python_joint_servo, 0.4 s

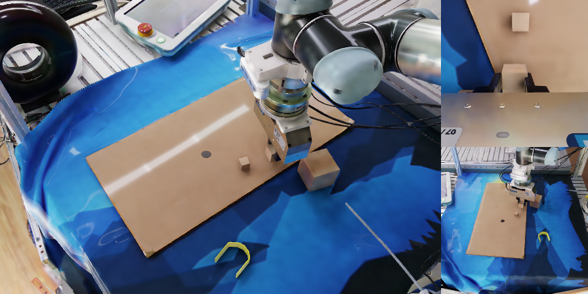R joints -17 -93 120 -117 -89 -87, 435 -16 50, 0 1 -100, 94 -35 0, 29. Camera 131 391 712, 46 -39 -80, -64 -77 1
arm.servo_j([-0.299, -1.630, 2.087, -2.035, -1.562, -1.515])
arm.gripper.move(0.029)

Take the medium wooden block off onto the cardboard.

arm.servo_j([-0.298, -1.604, 2.118, -2.092, -1.562, -1.514])
arm.gripper.move(0.052)
